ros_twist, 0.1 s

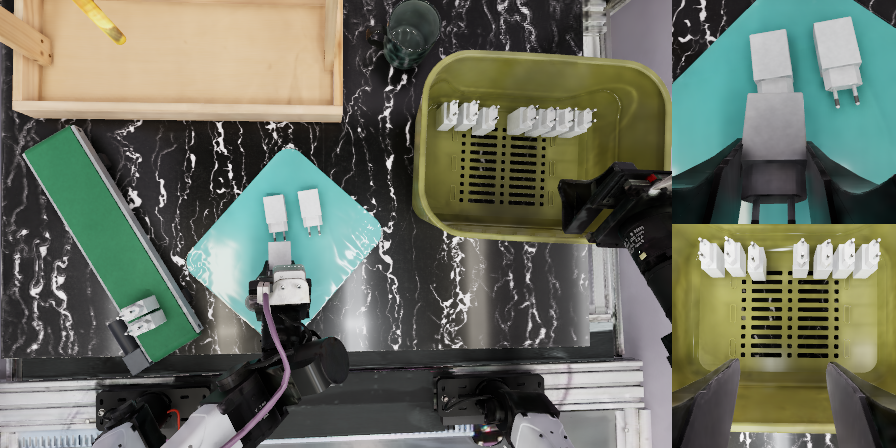R 360 -334 274, 77 -4 -63, -6 -100 0, 56. L 254 69 93, 88 6 -47, 1 -99 -10, 36. Camera 313 0 741, 1 -4 -100, -2 -100 4

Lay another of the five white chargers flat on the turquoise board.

right_twist: {linear: {x: 0.000, y: 0.000, z: 0.000}, angular: {x: 0.00, y: 0.00, z: 0.00}}
right_gripper: {position: 0.056}
left_twist: {linear: {x: -0.036, y: -0.094, z: -0.078}, angular: {x: 0.05, y: -0.50, z: 0.04}}
left_gripper: {position: 0.025}
